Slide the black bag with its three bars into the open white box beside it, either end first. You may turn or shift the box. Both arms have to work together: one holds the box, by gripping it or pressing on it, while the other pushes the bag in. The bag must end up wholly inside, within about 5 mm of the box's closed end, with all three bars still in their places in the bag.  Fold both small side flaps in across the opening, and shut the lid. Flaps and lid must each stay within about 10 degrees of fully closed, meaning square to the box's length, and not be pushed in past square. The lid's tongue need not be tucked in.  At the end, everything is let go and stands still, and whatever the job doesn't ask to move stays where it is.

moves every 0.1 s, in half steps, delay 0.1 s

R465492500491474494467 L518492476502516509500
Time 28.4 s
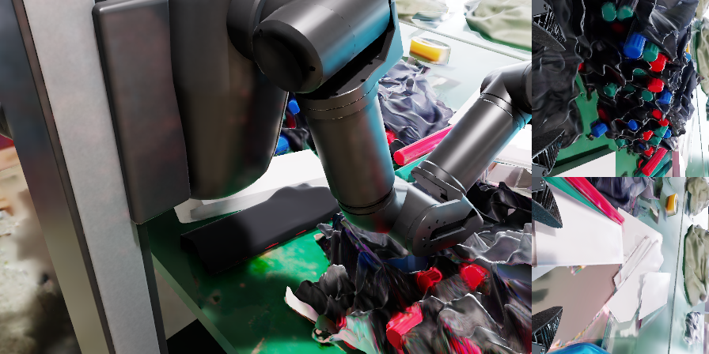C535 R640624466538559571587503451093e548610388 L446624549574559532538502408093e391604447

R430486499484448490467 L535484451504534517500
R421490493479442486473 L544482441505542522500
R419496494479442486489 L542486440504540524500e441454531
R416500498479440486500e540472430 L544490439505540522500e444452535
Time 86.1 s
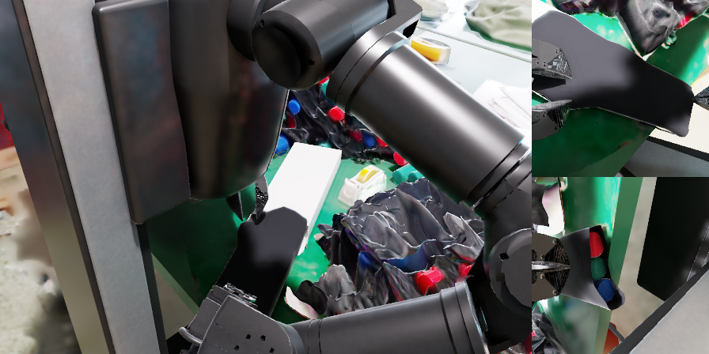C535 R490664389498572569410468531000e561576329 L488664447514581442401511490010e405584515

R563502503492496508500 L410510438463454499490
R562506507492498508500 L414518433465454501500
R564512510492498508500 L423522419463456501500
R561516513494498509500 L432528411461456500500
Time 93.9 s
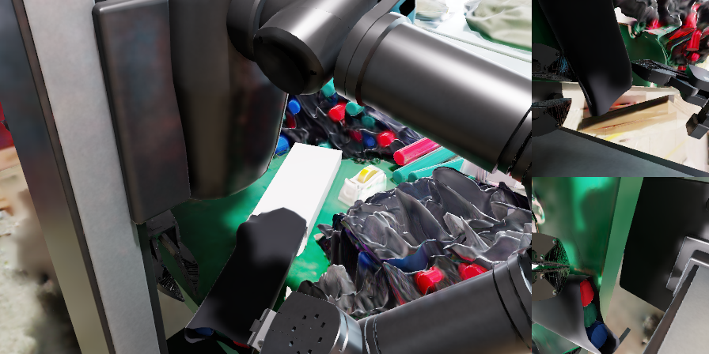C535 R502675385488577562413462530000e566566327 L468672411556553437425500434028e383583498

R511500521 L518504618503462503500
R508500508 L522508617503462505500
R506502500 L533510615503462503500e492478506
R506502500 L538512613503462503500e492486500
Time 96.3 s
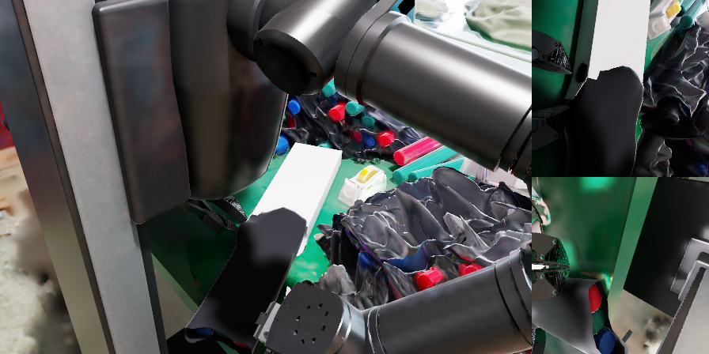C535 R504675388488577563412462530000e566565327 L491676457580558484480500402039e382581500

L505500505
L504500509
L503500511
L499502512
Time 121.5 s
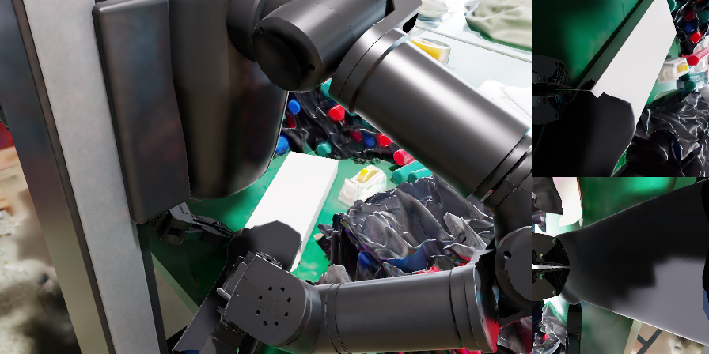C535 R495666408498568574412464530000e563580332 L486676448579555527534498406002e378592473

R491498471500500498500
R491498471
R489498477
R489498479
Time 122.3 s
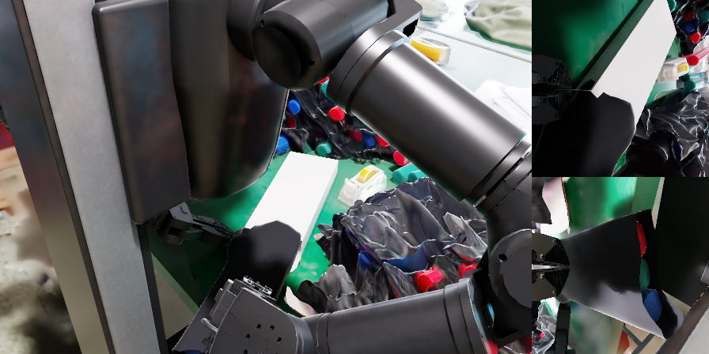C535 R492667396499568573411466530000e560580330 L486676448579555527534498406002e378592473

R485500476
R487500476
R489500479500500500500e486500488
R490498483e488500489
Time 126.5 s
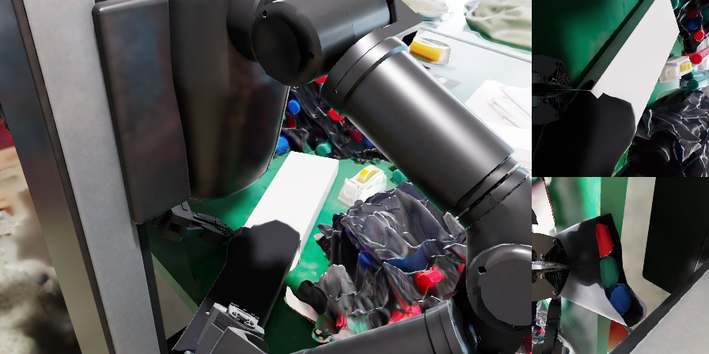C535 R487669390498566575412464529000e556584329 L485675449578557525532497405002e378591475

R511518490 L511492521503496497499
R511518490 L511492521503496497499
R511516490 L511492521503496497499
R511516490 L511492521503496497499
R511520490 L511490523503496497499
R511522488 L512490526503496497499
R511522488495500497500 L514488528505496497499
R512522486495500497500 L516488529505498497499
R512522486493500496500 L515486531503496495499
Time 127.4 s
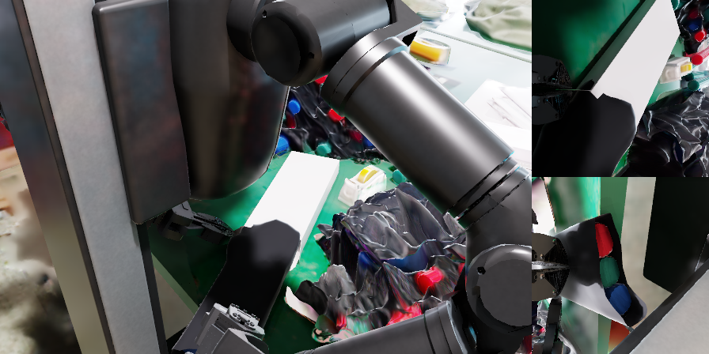C535 R487669390497565576412463529000e556584329 L486675450578558525532497405002e378591475

R512522486493500496500 L516486533503496495499
R512522486493500494500 L516486533505496495499
R512522484493500494500 L518486535505496495499
R512522484493500494500 L518486535505496495499
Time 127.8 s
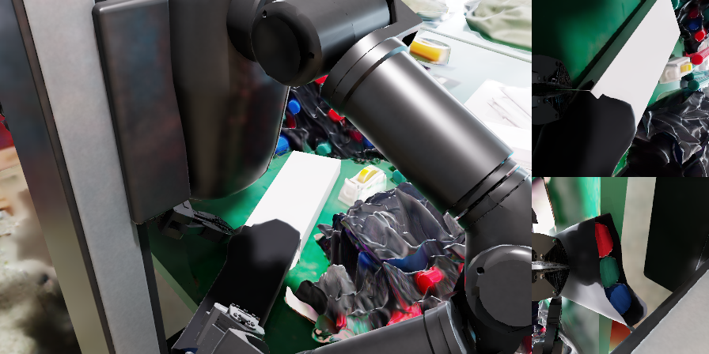C535 R487669391498565576412463529000e556584329 L486675451578558524532497405002e378590476

R512522484493500494500 L517486537505496495499
R513522483493500496500 L517484537505494495499
R513522483491500496500 L519484538505494495499
R513522481491500494500 L517486537505494495499
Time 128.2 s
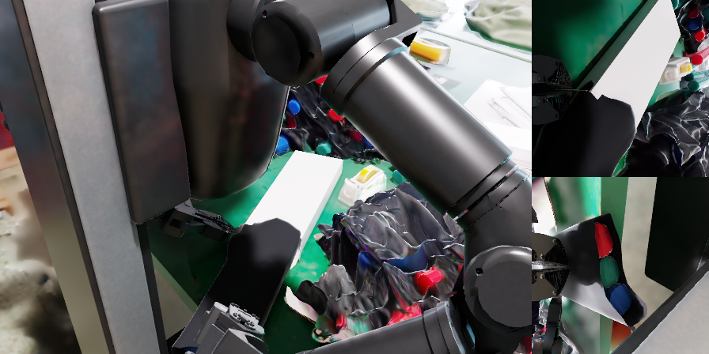C535 R487669391498565576412462529000e556584329 L486675451578558524532497405002e378590477

R513522481491500494500 L518486535505496495499
R513522481493500494500 L516486533505496495499
R513522481493500494500 L516486533506494493499
R511522480491500496500 L516486533506494493499
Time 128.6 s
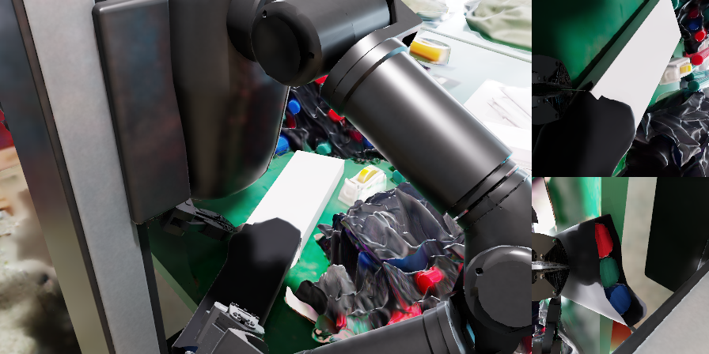C535 R487669391498564576412462529000e556584329 L486675452578558524532496405002e378590478

R511522480491500496500 L515486532505494495499
R513522481491500496500 L515486531505494495499
R513522481491500494500 L515486531505494495499
R511522480491500494500 L515486531505496495499
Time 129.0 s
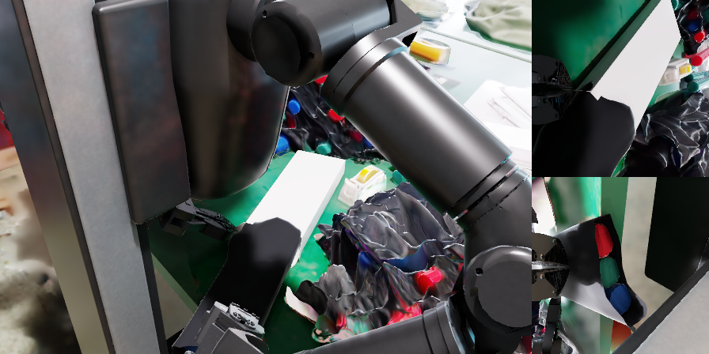C535 R487669391498565576412462529000e556584329 L486675452578558524532497405002e378590478

R513522481493500494500 L516486529505496495499
R513522481493500496500 L516486529505494495499
R511522480491500496500 L516488529505494495499
R513522481491500494500 L516488529505496495499
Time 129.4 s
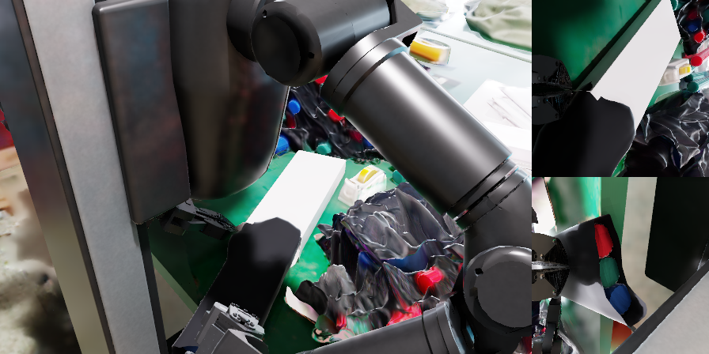C535 R487669391498565576412462529000e556584329 L486675452578558524532497405002e378590478

R511522480491500494500 L516488529505496495499
R513522481491498494500 L514486526505496495499
R511522480491498496500 L514488526505496495499
R511522480493500496500 L514488526505496495499
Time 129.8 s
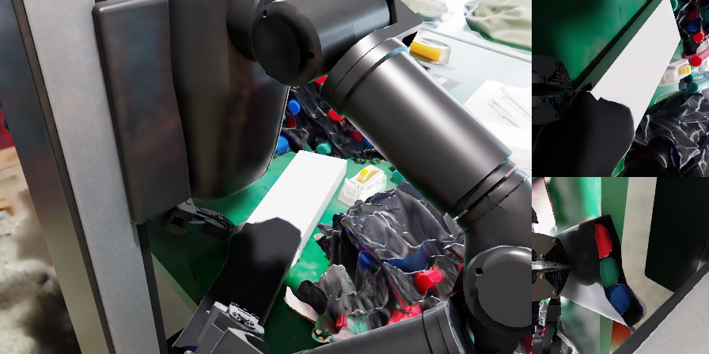C535 R487669391498565576412463529000e556584329 L487675453578558524532497405002e378590478

R511522480493500494500 L514488526505496495499
R513522481491500494500 L514488526505496495499
R511522480491500496500 L514488526505496495499
R511522480491500496500 L514488526505496495499
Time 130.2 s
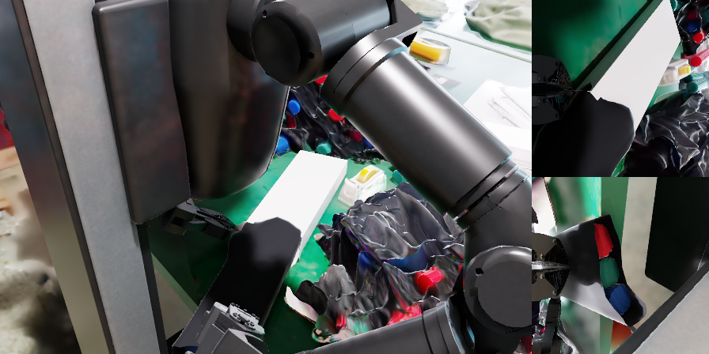C535 R487669391498565576412463529000e556584329 L487675453578558524532497405002e378590478

R511522480491500496500 L514488526505496495499
R511522480493500496500 L513488524505496495499
R511522480493500494500 L513488524505496495499
R513522481491500494500 L513488524503496495499
R511522480491498496500 L513488524503496495499
R511522480491498496500 L513488522503496497499
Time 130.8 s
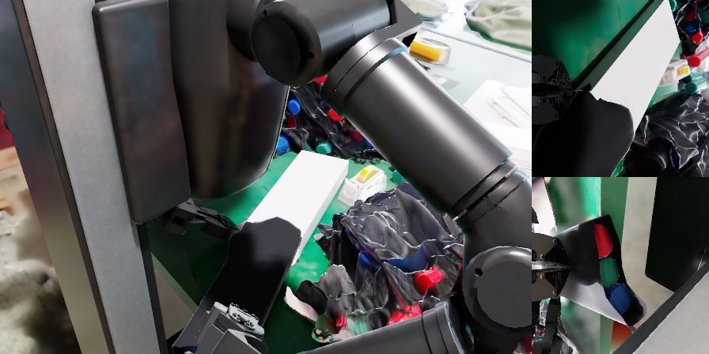C535 R487669391498565576412462529000e555584329 L487675453578557525532497405002e378590478

R513522481491500494500 L511490521503496497499
R513522481491500494500 L511490521503496497499
R513522481491500494500 L511490521503496497499
R511522480491500494500 L509490521503496497499
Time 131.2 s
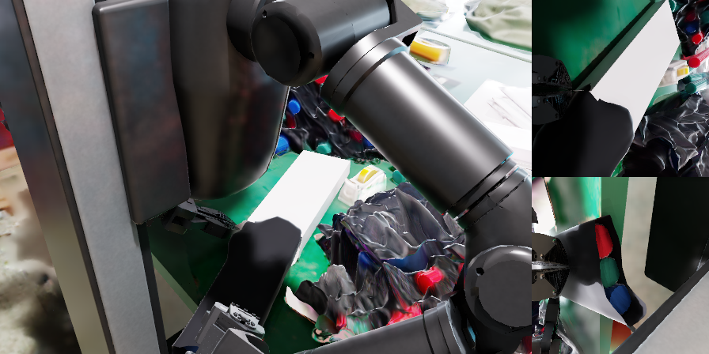C535 R487669391498565576412463529000e556584329 L487674453578558525532497405002e378590478

R511522480493500496500 L510490519505496497499
R511522480493500496500 L510490519505496497499
R513522483491500494500 L510490519503496497499
R513522483491500494500 L510490517
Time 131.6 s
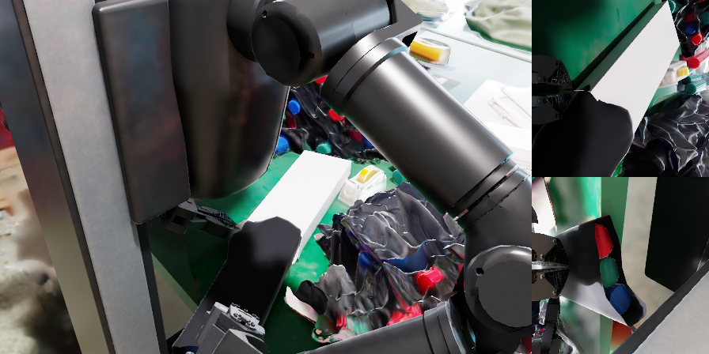C535 R487669391498565576412462529000e556584329 L487674454578557525533498406002e378590478

R511522480491500496500 L510490517
R511522480493500496500 L510490517
R513522481493500496500 L510490517
R513522483491500494500 L510490517
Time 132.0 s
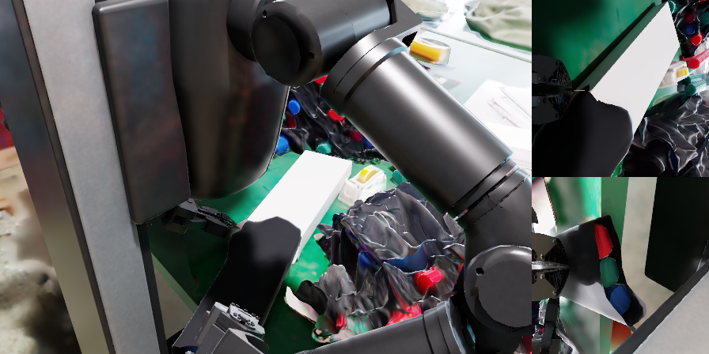C535 R487669391498565576412462529000e556584329 L487674454578557526533498406002e378590478

R513522483491500494500 L510492517
R511522480491500496500 L511492515
R511522480493500496500 L509490515
R511522482493500494500 L509492515
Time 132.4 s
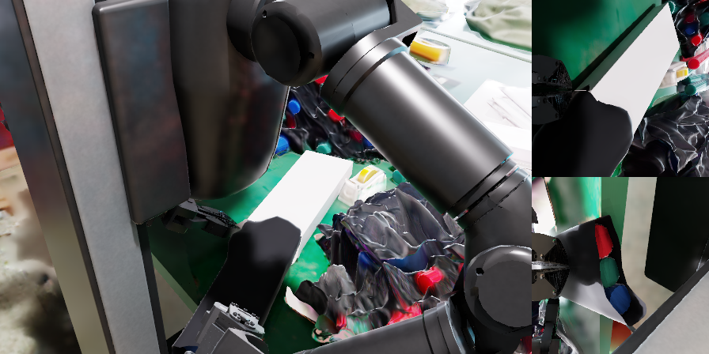C535 R487669391498565576412462529000e556584329 L487674454578557526533498406002e378590478

R513522483491500494500 L509492515
R511522480491500496500 L509492515
R511522480491498496500 L509492515
R513522483493500496500 L507492512
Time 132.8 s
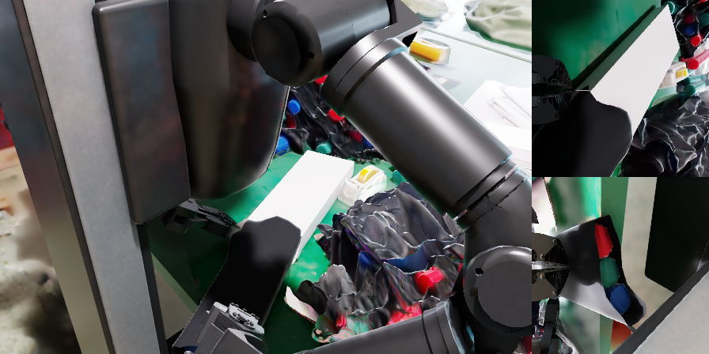C535 R487669391498565576412462529000e556584329 L487674454578557526533498406002e378590478

R513522481493500494500 L507492512
R513522481493500494500 L507492512
R511522480491500494500 L507492512
R511522480491500496500 L507492512
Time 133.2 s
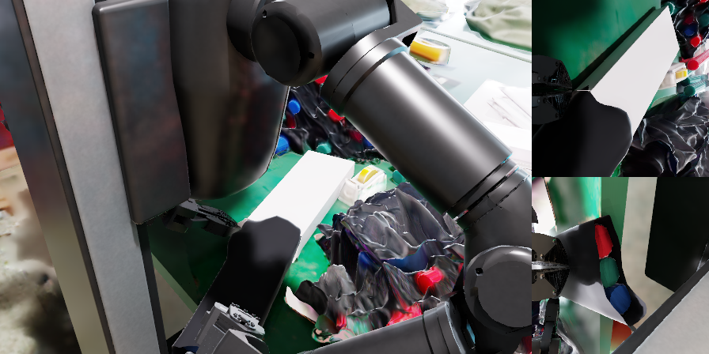C535 R487669391498564576412462529000e556584329 L487674455578557526533498406001e378590478

R511522480491500496500 L508492510
R513522483491500496500 L509492513
R513522483491500494500 L509494515
R513522481493500494500 L510494517
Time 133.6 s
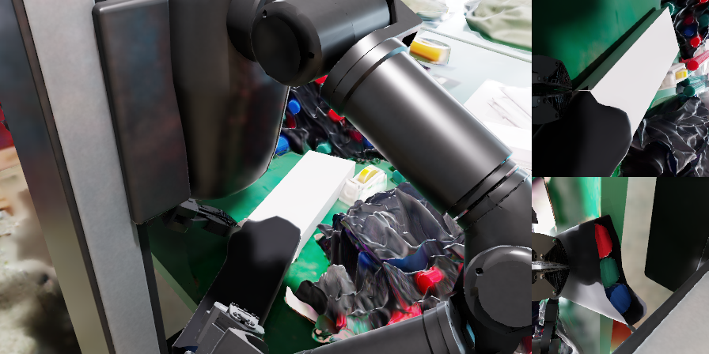C535 R487669391498565576412462530000e556584329 L487674455578557526534498406001e378590478

R511522480493500494500 L512494519
R511522480491498494500 L511494521
R511522480491498496500 L512492519
R511522480491500496500 L510494517
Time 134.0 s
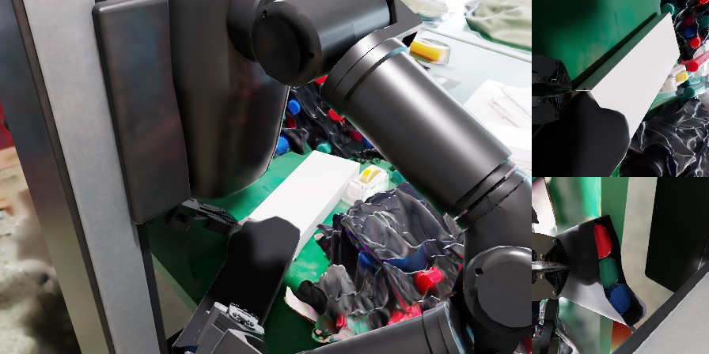C535 R487669391498565576412463529000e556584329 L488674456578557526534498406002e378590478

R511522480491500496500 L510494517
R513522481491500496500 L511494515
R511522480493500496500 L509494513
R511522480493500494500 L507494512
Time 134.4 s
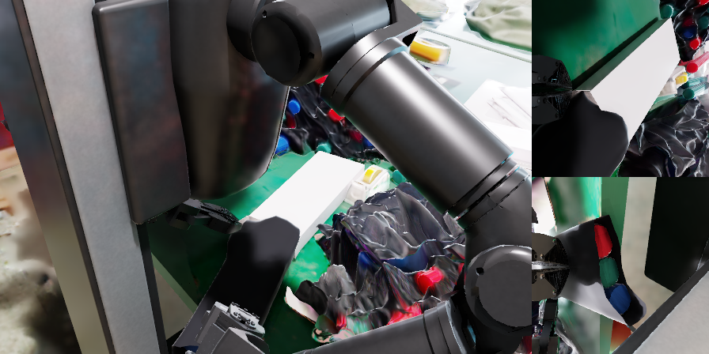C535 R487669391497565576412462529000e556584329 L488674457578557527534498406002e378590479

R513522481491500494500 L506494510
R511522480491500494500 L506494508
R511522480491500496500 L505494505
R511522480491500496500 L503496503
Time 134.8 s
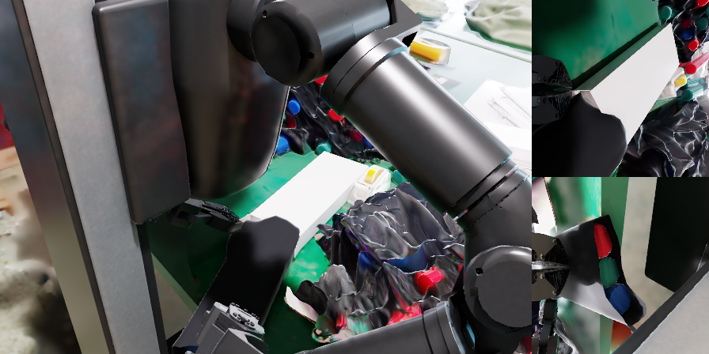C535 R487669391498565576412463529000e556584329 L489674458578556527534498406001e378590479

R513522481491500496500 L503496503
R511522480493500494500 L503498503
R511522480493500494500 L502498500
R511522480491500496500
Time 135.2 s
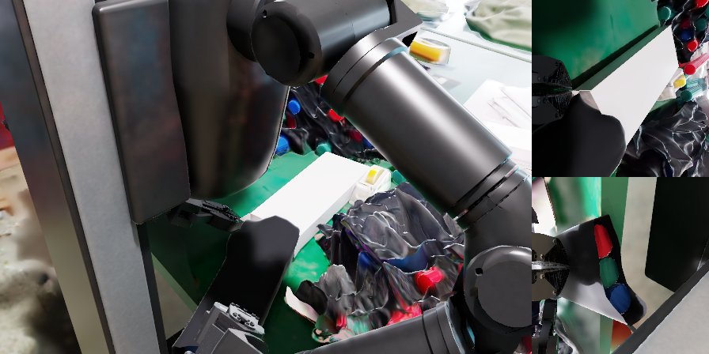C535 R487669391498564576412462529000e556584329 L489674458578556527534498406001e378590479

R511522480491498496500
R511522480491498494500
R513522481491500494500
R513522481491500496500
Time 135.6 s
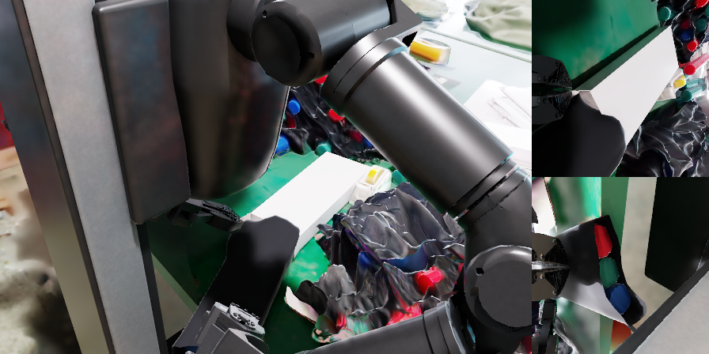C535 R487669391498565576412463529000e556584329 L489674459578556527534498406001e378590479

R509496488493500496500
R504472493493500494500
R532464545 L500502500
R554460606 L500506494
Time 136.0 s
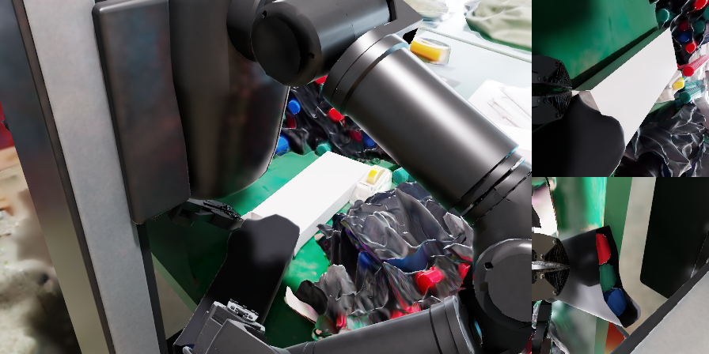C535 R489667391498569572411467530000e559580328 L490673460578555528535499406001e378590479

R580464633 L496512491
R582466634 L496514491
R584470632 L496512491
R586472633 L494512490
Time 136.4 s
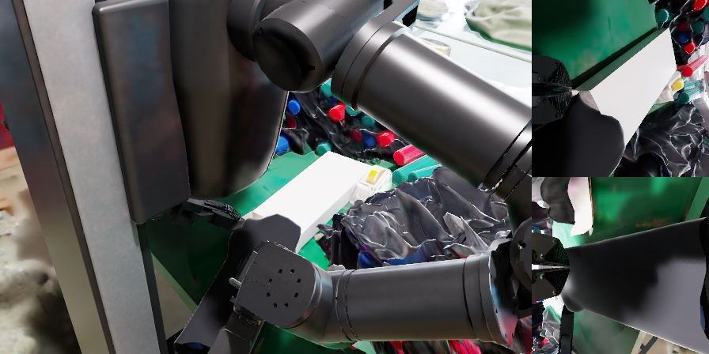C535 R503663415499570572411466531000e566573331 L490674460579555528535498406001e379591479

R589474631504502499500 L494512490
R591476630502502499500 L494510492
R591478630492508498500e529510549 L494510492
R591480630482514500500e534524570 L494510492
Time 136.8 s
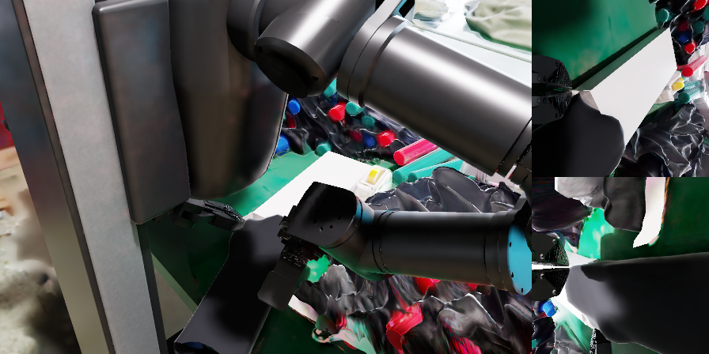C535 R521663437501575566412469536000e573572340 L490674460579555528535498406001e379591479

R582474624482516500500 L492510492
R578476610482516498500 L494508492
R565486588478516499500 L494506492
R561488577478516497500 L494506492
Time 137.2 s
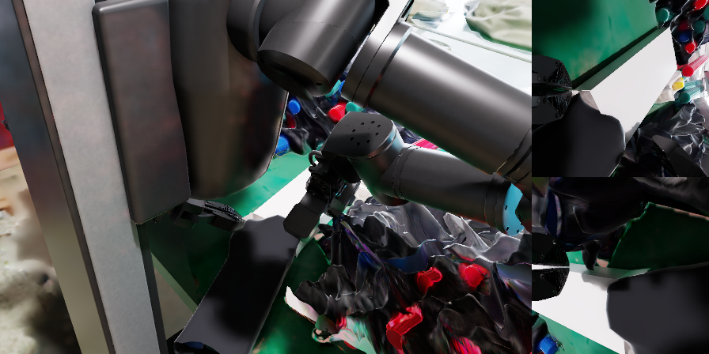C535 R535662455507587550418476553000e578577355 L490675460579555528535498406001e379591479

R531488549490508498500 L495506495
R513488524 L495504495
R501496504 L497502495
R501494504 L497502495
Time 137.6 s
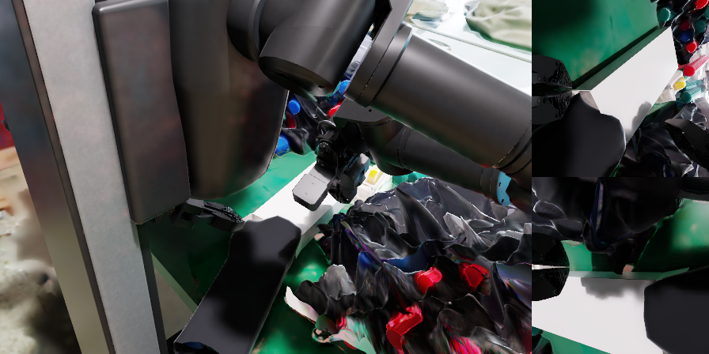C535 R539661461509589545420480557000e581578364 L490675460578555528535498406002e379591478

R501494504
R501494504
R499496504
R500496502
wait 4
R504524509
R508550516500498502500
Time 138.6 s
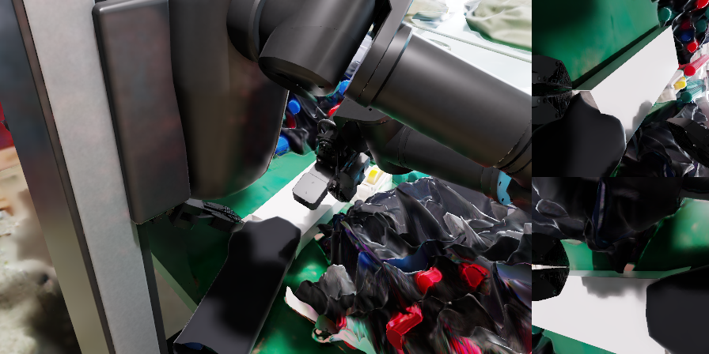C535 R540662463510588546420479556000e580579365 L490675459578555528535498406002e379591478

R502558509
R498554501
R490540500
R490534491
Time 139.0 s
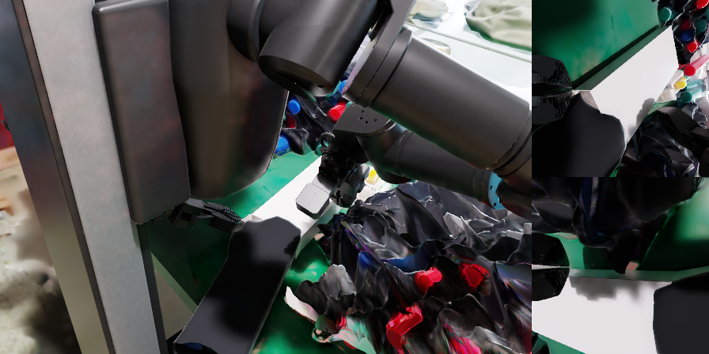C535 R540669467508587548419477555000e579582368 L490675459578555528535498406002e379591478

R489528487494502500500
R487524484492500500500
R489522485494498500500
R491520485494496500500
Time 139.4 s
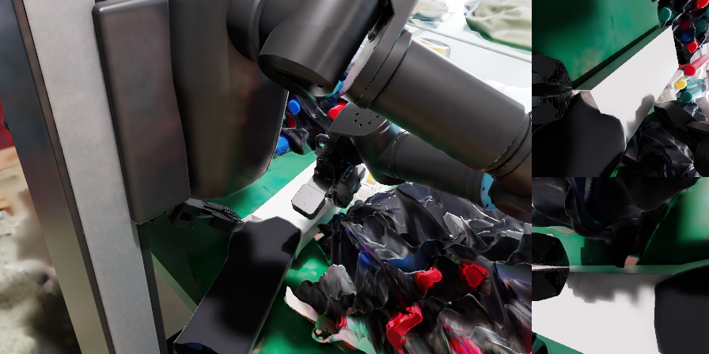C535 R539670469509587548420478556000e579583370 L490675459578555528535498406002e379591478

R490520489494492500500
R489520493493492502500
R488520497495490503500 L500500498
R487520503498488501500 L499500496
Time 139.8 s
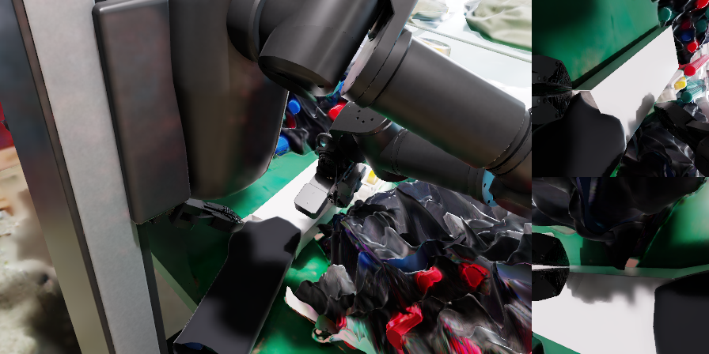C535 R539670469508588547417480552000e579582371 L490675459578555528535498406002e379591478

R485520509497488503500 L499500496
R484520515497488503500 L499500496
R483520520500488502500 L499500496
R480520524500486502500 L498500493
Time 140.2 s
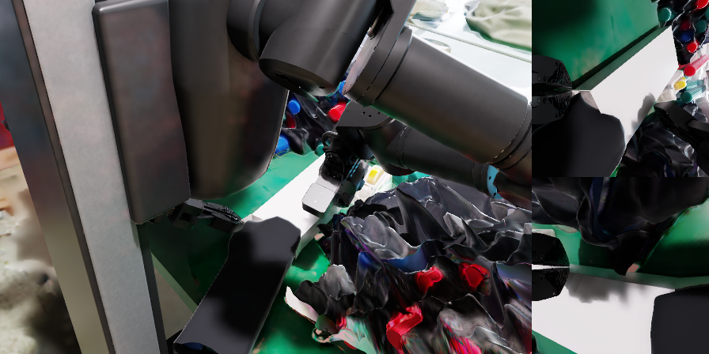C535 R539670469505589546413481546000e581580372 L490675459578555528535498406002e379591478

R476520529501486502500 L498500493
R475520535501486504500 L498500493
R500500500500500500500 L500500500
R500500500500500500500 L500500500
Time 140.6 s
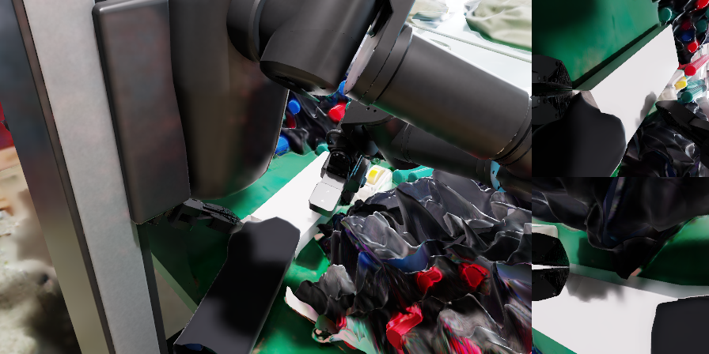C535 R541667467504589545412482544000e581579373 L489675459578555528535499406002e379591478

R493516504 L504500509
R500510494 L504500509
R502506492e501500496 L504500509
R497504495 L504500509
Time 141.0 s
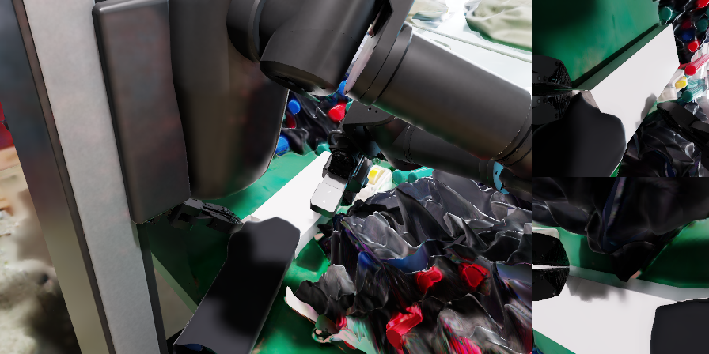C535 R540669469503589546411481542000e581580373 L489675459578556528534498406002e379591478

R497504495 L504500509
R499504496 L504500509
R501496496488534497500 L504500507
R502486499477570494500 L504500507
R485488502482586514500 L504500509
R484492508495594530500 L504500509
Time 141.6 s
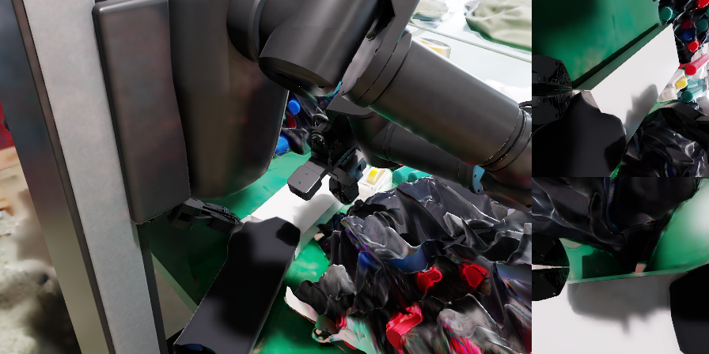C535 R542667469519593531437487577000e576587377 L489675459578556528534498406002e379591478

R498502500500602535500 L504500509
R498506501505604536500 L504500509
R498514500506604534500 L504500509
R496518499504602532500 L504500507
